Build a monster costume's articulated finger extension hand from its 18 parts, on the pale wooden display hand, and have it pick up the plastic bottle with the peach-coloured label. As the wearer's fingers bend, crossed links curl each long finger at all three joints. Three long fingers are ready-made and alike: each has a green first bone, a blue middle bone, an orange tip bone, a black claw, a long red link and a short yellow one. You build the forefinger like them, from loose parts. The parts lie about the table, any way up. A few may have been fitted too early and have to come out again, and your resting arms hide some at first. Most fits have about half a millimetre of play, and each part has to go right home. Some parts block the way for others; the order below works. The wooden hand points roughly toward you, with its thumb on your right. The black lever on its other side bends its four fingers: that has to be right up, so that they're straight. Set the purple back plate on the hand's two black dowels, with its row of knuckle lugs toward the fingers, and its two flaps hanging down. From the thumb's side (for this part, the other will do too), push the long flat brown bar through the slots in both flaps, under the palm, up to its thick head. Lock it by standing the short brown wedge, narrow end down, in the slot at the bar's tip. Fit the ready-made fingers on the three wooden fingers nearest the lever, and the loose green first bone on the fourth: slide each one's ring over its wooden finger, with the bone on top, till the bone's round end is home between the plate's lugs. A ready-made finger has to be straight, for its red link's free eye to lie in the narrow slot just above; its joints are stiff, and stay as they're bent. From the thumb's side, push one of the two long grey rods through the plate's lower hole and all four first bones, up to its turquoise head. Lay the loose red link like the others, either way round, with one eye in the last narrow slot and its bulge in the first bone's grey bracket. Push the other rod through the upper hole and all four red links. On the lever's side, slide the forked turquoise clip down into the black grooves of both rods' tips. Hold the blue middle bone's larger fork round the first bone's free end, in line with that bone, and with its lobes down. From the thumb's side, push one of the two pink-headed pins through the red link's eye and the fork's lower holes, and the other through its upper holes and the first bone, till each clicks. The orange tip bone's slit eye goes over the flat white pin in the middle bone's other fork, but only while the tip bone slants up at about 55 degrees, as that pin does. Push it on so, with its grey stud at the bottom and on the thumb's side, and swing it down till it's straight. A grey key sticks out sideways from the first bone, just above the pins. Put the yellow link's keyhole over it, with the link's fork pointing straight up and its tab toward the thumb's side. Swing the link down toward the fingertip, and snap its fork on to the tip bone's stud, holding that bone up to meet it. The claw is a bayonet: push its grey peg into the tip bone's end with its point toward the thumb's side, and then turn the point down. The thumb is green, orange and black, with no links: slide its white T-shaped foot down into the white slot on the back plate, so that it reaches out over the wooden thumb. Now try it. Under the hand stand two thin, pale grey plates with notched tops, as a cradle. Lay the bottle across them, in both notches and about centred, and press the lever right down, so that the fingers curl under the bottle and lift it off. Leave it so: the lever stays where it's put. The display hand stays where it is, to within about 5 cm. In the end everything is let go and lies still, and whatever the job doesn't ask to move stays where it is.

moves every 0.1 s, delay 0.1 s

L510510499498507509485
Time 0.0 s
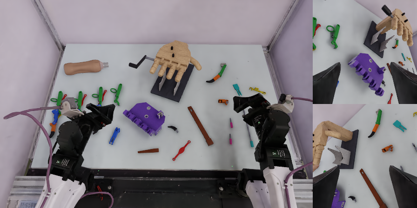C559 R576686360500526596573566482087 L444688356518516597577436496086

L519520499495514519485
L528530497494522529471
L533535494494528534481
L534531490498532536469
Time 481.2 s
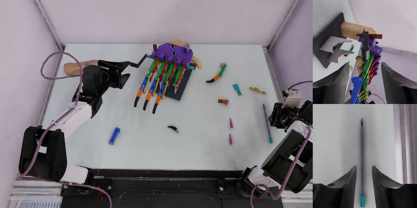C559 R619725364503569572600503493026 L463684401536531588510405529054

R494509489496500499500
R494508490
R493508491
R494506493
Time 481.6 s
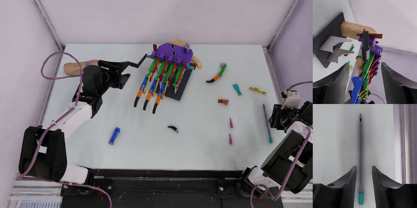C559 R619726362504571570600501493026 L464684401536531588510405529054

R496504496
R498501499
hold
hold
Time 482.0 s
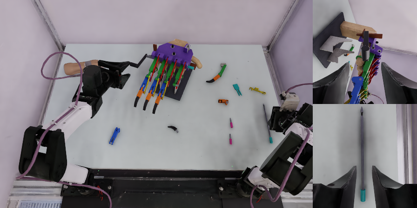C559 R619727361505572569600501492026 L464684401536531588510405529054

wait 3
L503503509
L506505516
L506503516
L507494519
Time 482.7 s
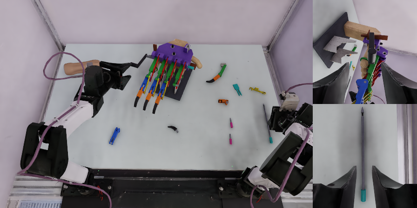C559 R618727361504572569600501492026 L464690402536535586511406533054

L506481520506499498500
L506477522507499498500
L506480520507499498500
L505485517505499499500
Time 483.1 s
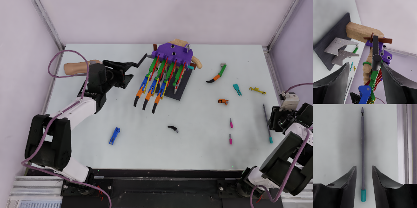C559 R618727361504572569600501492026 L466691406537535586512406533054

L504486515505498499500
L503486515504498499500
L503486516504498499500
L502486515504498499500
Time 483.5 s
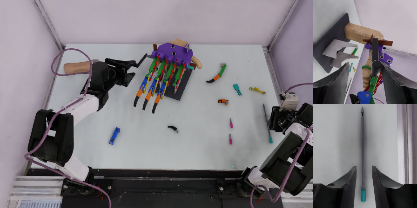C559 R618727361504572569600501492026 L468692409537535586512406533054

L501485513504498499500
L500484510504498499500
L500483508504498499500
L500483508505498499500
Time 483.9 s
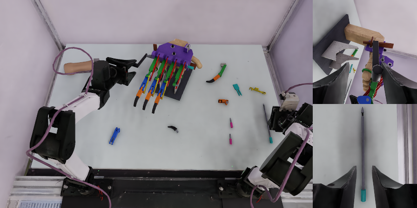C559 R618727361504572569600501492026 L469693410537535586512406533054

L499483508505498499500
L499483508504498499500
L499484507504499499500
L499489504503499499500
L499496501
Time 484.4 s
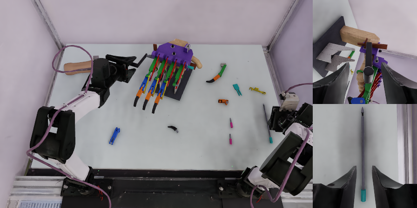C559 R618727361504572569600501492026 L469689412537532587511405530054

hold
hold
L500501499500500500468
L500501499500500500468
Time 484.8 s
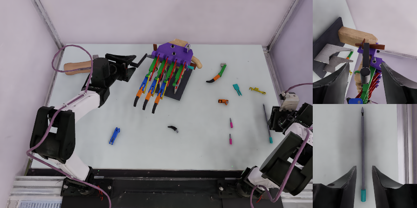C559 R618727361504572569600501492026 L469688412536531588510405529049

L500501499500500500478
L500502499
L500502499
L500502499
L500503499
L500504498
L500505498
L499506498
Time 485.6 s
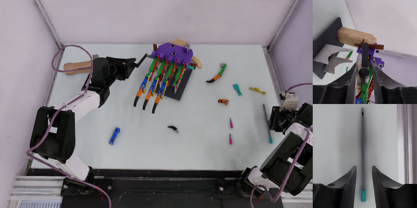C559 R618727361504572569600501492026 L469688412536530588510405529022

L500506498
L500505498
L500504499
L500504499
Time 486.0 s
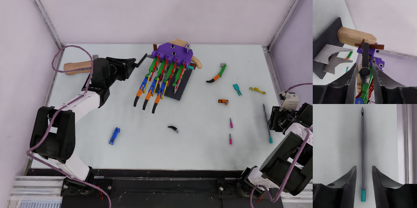C559 R618727361504572569600501492026 L469688412536530588510405529022

L500505499
L500505499
L500504499
L500502499
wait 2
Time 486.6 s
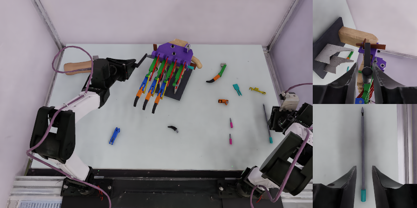C559 R618727361504572569600501492026 L468689412536531588510405529022

L500499500
L500498501
L500496501
L501495501
L501495502
L501495502
L501495501
L500495502
L501495501
L500495502
L500495502
L500495501
L500497501
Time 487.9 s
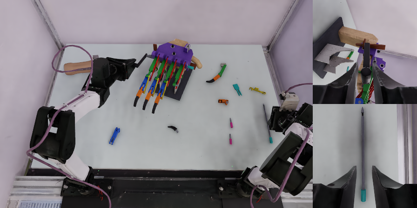C559 R618727361504572569600501492026 L469688412536531588510405530022

hold
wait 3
L500497500
L500496501
L501494501
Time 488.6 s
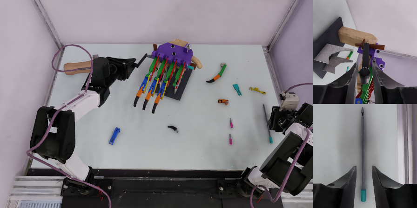C559 R618727361504572569600501492026 L469688412536531588510405530022

L501494501
L501494501
L501494501
L500494501
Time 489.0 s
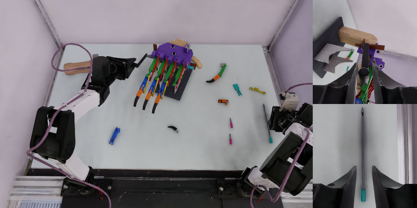C559 R618727361504572569600501492026 L469688413536533587510405531022

L501494500
L501494501
L500494501
L500494501
L500494500
L501495500
L501495501
L500495501
L500495500
L500495500
L500495500
L500495500
L500495500
L500495500
L501496500
L500495500
L500496500
L500496500
L500496500
L500496501
L500496501
L500496501
L500494501
L501493501
L501492502
L501490502
L501490502
L501491502
L501490502
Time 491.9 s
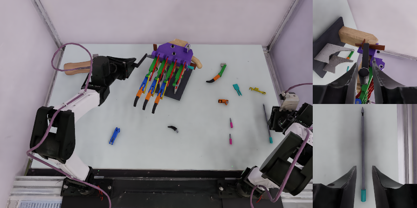C559 R618727361504572569600501492026 L469688413536533587511406532022

L501490502
L501491502
L501491502
L501491502
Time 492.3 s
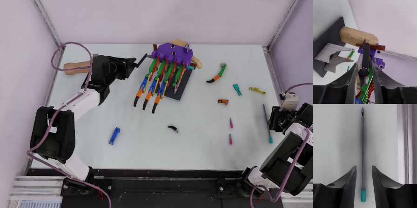C559 R618727361504572569600501492026 L469688413536534587511406533023

L501491502
L501490502
L501488502
L501487503
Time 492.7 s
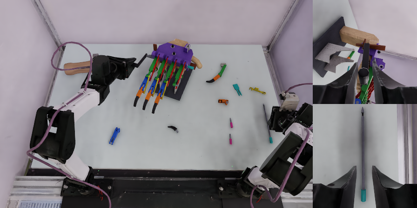C559 R618727361504572569600501492026 L469688413536535587511406533023

L501486503
L501486503503500499500
L501486503503500499500
L501486503504500498500
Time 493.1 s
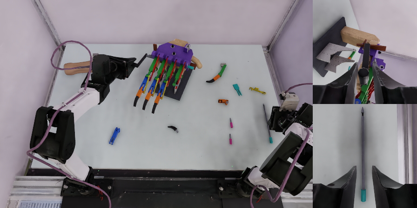C559 R618727361504572569600501492026 L469688413535536586512407534023

L501486503504500498500
L501486503505500498500
L501486503505500498500
L501486503505500498500
L501486503505500498500
L500490501504500498507
L500493500503500499507
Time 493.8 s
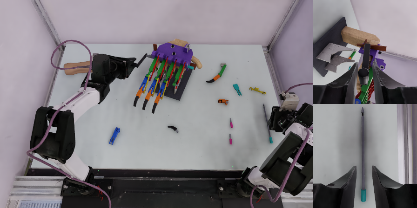C559 R618727361504572569600501492026 L469688413535537586512407534024

L499497499502500499510
L499503496500500500505
L497504493
L496505489
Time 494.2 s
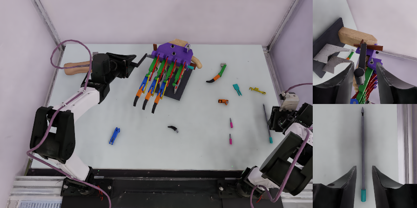C559 R618727361504572569600501492026 L469686413535534587512406532036

L494504483
L492503479
L491503477499501500500
L492506480
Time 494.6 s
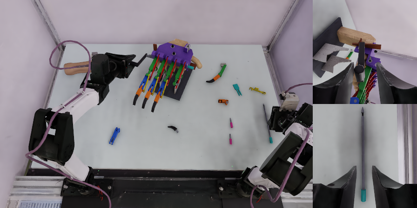C559 R618727361504572569600501492026 L468684412535533588511406531037

L493508482
L494509482
L493508481
L492508480
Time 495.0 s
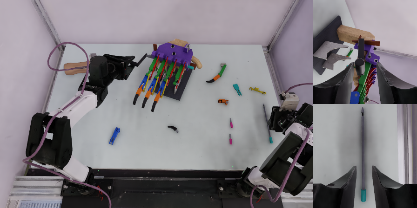C559 R618727361504572569600501492026 L468683409535533588511405530037

L492508481
L492511484
L492534488490500502500
L493571494479500506500
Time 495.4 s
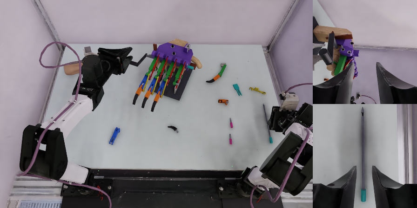C559 R618727361504572569600501492026 L467664405538511592505401510036

L494591498472500508500
L494596498470500508500
L494597498470500509500
L494595497470500508500
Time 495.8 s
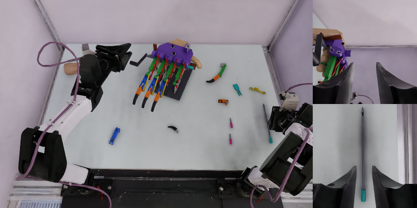C559 R618727361504572569600501492026 L467661405538507592504400506036

L496587495472500508500
L497568491477500507500
L498545491483500505500
L499528492488500504500
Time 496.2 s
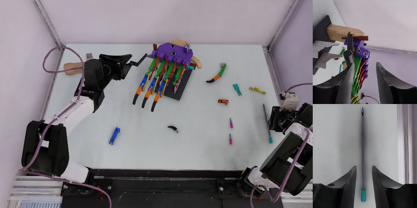C559 R618727361504572569600501492026 L466678406537523590508403522036

L499519494491500503500
L499515495493500502500
L499510496495500502500
L500506497497500501500
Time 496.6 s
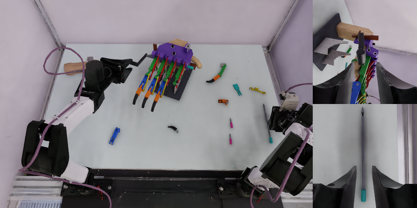C559 R618727361504572569600501492026 L466683405537531588510405529036

L500502498
hold
L500497500
L500497500
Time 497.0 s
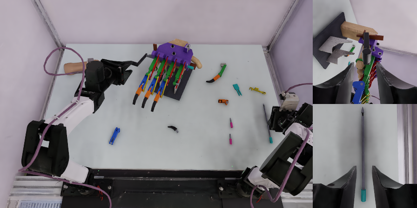C559 R618727361504572569600501492026 L466685404536534587511406532036

L500496500
L500496500
L500497500
L500497500
L500497500
L500496500
L500496500
L500496500
L500497501
hold
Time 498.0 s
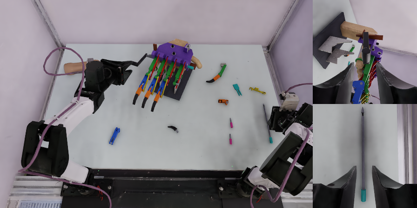C559 R618727361504572569600501492026 L465684404536533587511406531036

hold
hold
hold
hold
hold
